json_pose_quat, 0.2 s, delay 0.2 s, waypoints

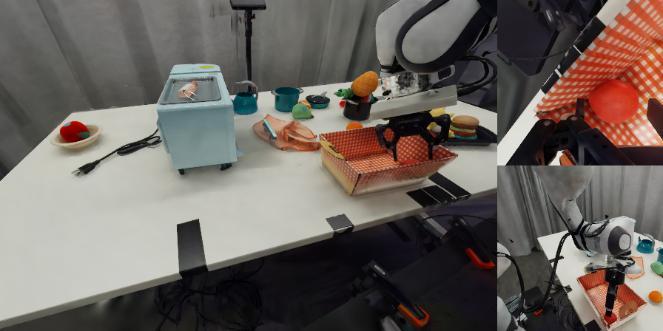R 357 -157 71, -39 -19 -90, 76 48 -43, 65. Camera 141 390 382, 73 -31 -61, -41 -91 -2
{"arm": {"position": [0.357, -0.157, 0.071], "rotation": [0.127, -0.476, -0.851, 0.184], "gripper": 0.065}}

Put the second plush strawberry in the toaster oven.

{"arm": {"position": [0.357, -0.164, 0.048], "rotation": [0.120, -0.474, -0.852, 0.187], "gripper": 0.064}}
